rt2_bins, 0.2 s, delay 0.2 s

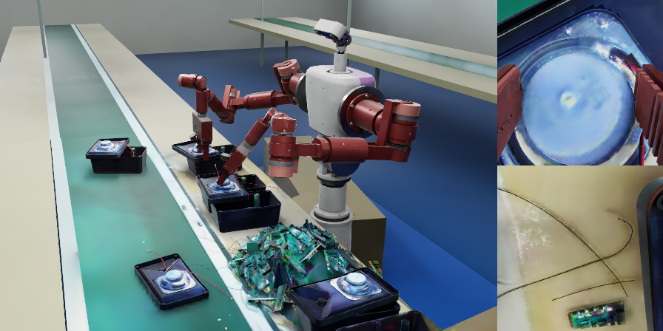R 386 -411 140, 1 0 -100, -3 -100 0, 92. L 409 -62 160, 46 -32 -83, -57 -82 0, 48. Camera 945 1677 874, -32 -88 -34, -94 34 0

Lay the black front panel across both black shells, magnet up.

0 128 128 128 128 128 128 0 128 128 128 128 128 128 238
